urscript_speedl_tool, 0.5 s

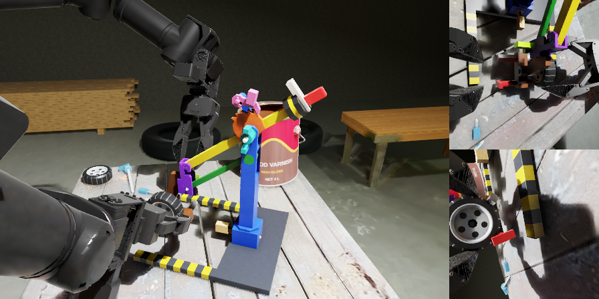R -122 403 577, 16 47 87, -94 -20 29, 78. L -84 360 708, -19 84 -50, -93 0 36, 34. Camera 467, 0 41 91, 100 0 0

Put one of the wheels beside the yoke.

speedl(in_tool([0.000, 0.000, 0.001, -0.02, -0.01, 0.00]), a=5) # right
rq_move(7) # right
speedl(in_tool([0.000, 0.000, 0.000, 0.00, 0.00, 0.00]), a=5) # left
rq_move(160) # left
